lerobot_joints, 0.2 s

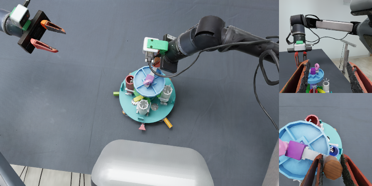R joints 49 158 -83 13 -63 -16, 470 -1 284, 1 50 -87, 100 -2 0, 21. L joints -38 129 -111 -96 90 93, 441 266 423, -31 -94 13, -95 31 1, 46. Camera 159 23 1027, 26 3 -96, 10 -99 0
{"right_j1.pos": 48.6, "right_j2.pos": 157.9, "right_j3.pos": -83.2, "right_j4.pos": 13.5, "right_j5.pos": -62.8, "right_j6.pos": -15.7, "right_grip.pos": 25, "left_j1.pos": -38.4, "left_j2.pos": 129.2, "left_j3.pos": -110.5, "left_j4.pos": -96.2, "left_j5.pos": 90.2, "left_j6.pos": 93.4, "left_grip.pos": 55}

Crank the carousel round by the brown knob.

{"right_j1.pos": 48.6, "right_j2.pos": 156.9, "right_j3.pos": -82.4, "right_j4.pos": 13.3, "right_j5.pos": -62.8, "right_j6.pos": -16.1, "right_grip.pos": 13, "left_j1.pos": -38.4, "left_j2.pos": 129.2, "left_j3.pos": -110.5, "left_j4.pos": -96.2, "left_j5.pos": 90.2, "left_j6.pos": 93.4, "left_grip.pos": 56}
